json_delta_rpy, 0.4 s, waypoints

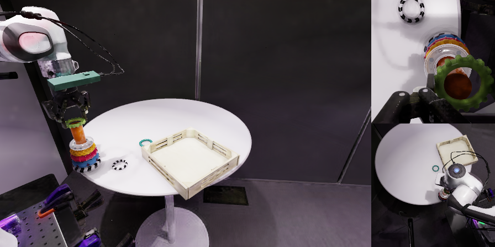R 311 214 206, 0 -4 -100, -99 -15 0, 66. Camera 180 -485 528, 61 63 -48, 72 -69 0

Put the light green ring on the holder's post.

{"arm": {"position": {"x": 3.0, "y": 14.2, "z": 2.4}, "rotation": {"roll": 2.4, "pitch": 0.2, "yaw": 0.8}, "grip": 0.30}}
